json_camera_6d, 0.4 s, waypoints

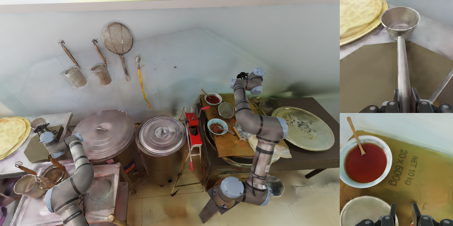R 604 -193 1431, -16 34 93, 93 -27 26, 26. L -1005 194 1307, -58 10 81, 63 -57 52, 20. Camera 1198, 0 -67 -74
{"right": {"position": [0.604, -0.193, 1.431], "rotation": [-0.340, -0.900, 0.274, 0.927, -0.271, 0.260], "gripper": 0.026}, "left": {"position": [-1.005, 0.194, 1.307], "rotation": [-0.515, -0.813, -0.272, 0.630, -0.574, 0.523], "gripper": 0.020}}

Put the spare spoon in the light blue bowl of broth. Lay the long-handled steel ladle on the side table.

{"right": {"position": [0.768, -0.133, 1.347], "rotation": [-0.085, -0.931, 0.355, 0.996, -0.066, 0.065], "gripper": 0.041}, "left": {"position": [-1.006, 0.215, 1.329], "rotation": [-0.526, -0.812, -0.252, 0.630, -0.571, 0.527], "gripper": 0.040}}
